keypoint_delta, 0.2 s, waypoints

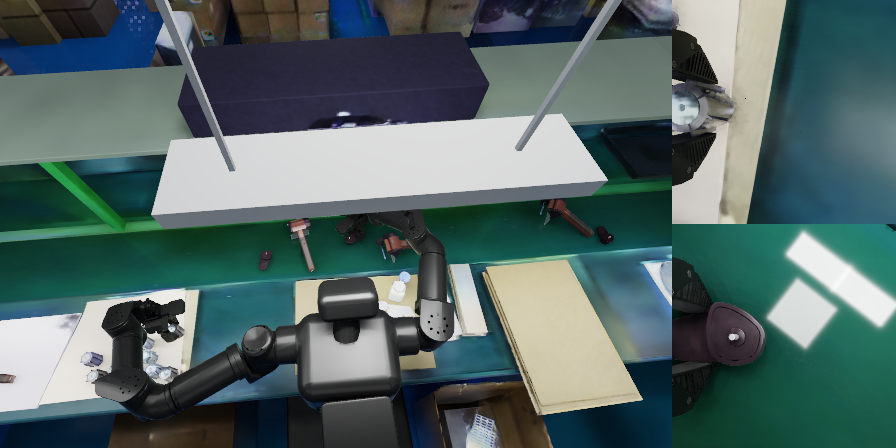R 80 1332 768, 0 100 0, -69 0 73, 46. L -646 1276 311, -1 100 0, 25 1 -97, 45. Camera 1347, -1 85 53, 100 1 0

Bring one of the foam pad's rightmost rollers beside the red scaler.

R500500500469500533531500466 L500500500489500544511500456
